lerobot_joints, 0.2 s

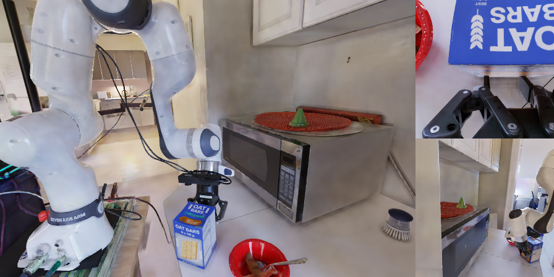R joints -13 20 23 -147 -53 139 1, 353 10 36, -14 -43 -89, -86 50 -11, 47. Camera 301 -510 491, 13 95 -27, 99 -15 -4
{"j1.pos": -13.5, "j2.pos": 19.5, "j3.pos": 22.7, "j4.pos": -147.5, "j5.pos": -52.8, "j6.pos": 138.9, "j7.pos": 0.8, "grip.pos": 53}

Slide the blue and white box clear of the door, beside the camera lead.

{"j1.pos": -18.1, "j2.pos": 14.3, "j3.pos": 25.0, "j4.pos": -148.7, "j5.pos": -44.9, "j6.pos": 145.5, "j7.pos": -3.2, "grip.pos": 99}
